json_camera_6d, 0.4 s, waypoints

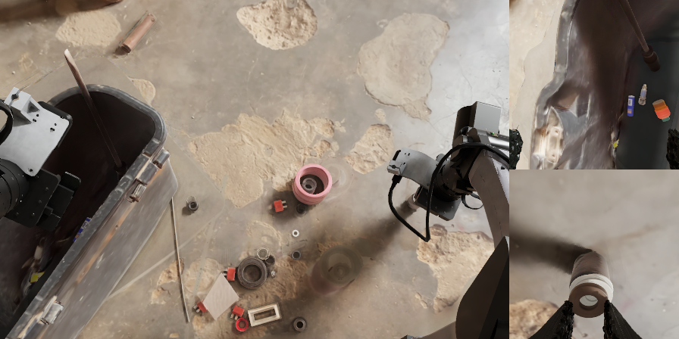R 324 55 853, 0 31 95, 51 -82 27, 22. L -287 -2 570, -18 -20 96, 85 47 25, 93. Camera 877, 0 -32 -95
{"right": {"position": [0.324, 0.055, 0.853], "rotation": [-0.863, -0.481, 0.156, 0.505, -0.820, 0.269], "gripper": 0.022}, "left": {"position": [-0.287, -0.002, 0.570], "rotation": [0.502, -0.861, -0.080, 0.846, 0.469, 0.254], "gripper": 0.093}}

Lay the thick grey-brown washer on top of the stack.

{"right": {"position": [0.324, 0.056, 0.854], "rotation": [-0.867, -0.476, 0.150, 0.499, -0.825, 0.265], "gripper": 0.040}, "left": {"position": [-0.287, -0.003, 0.570], "rotation": [0.501, -0.862, -0.079, 0.846, 0.469, 0.254], "gripper": 0.094}}
